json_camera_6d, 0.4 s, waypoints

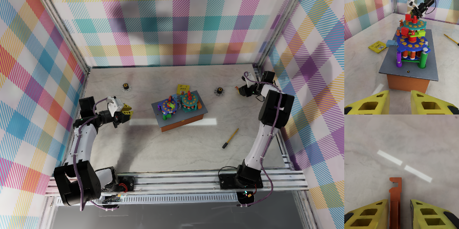R 428 -160 1162, -36 -19 91, 85 -47 24, 21. L -194 -17 871, 83 -25 49, 49 75 -44, 20. Camera 959, -1 -49 -87
{"right": {"position": [0.428, -0.160, 1.162], "rotation": [-0.384, -0.862, -0.330, 0.851, -0.469, 0.236], "gripper": 0.021}, "left": {"position": [-0.194, -0.017, 0.871], "rotation": [0.259, -0.606, -0.752, 0.488, 0.754, -0.439], "gripper": 0.020}}

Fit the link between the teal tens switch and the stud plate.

{"right": {"position": [0.426, -0.150, 1.165], "rotation": [-0.373, -0.874, -0.311, 0.856, -0.454, 0.249], "gripper": 0.020}, "left": {"position": [-0.194, -0.017, 0.871], "rotation": [0.260, -0.606, -0.752, 0.488, 0.754, -0.439], "gripper": 0.019}}
